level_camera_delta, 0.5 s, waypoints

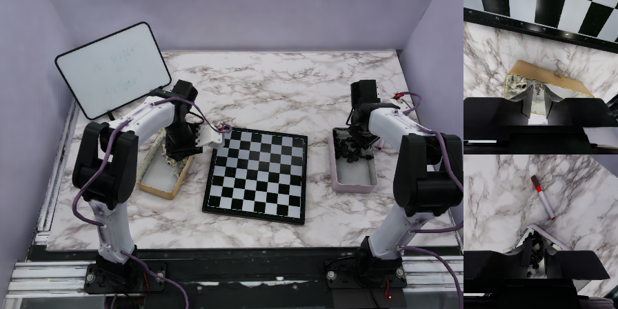R 398 903 551, 49 80 34, 54 3 -84, 27. L -144 911 502, 20 98 -1, 5 -2 -100, 26. Camera 953, 1 88 48, 100 -1 0

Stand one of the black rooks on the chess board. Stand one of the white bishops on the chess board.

R500511499496500500499 L500500502501500500496
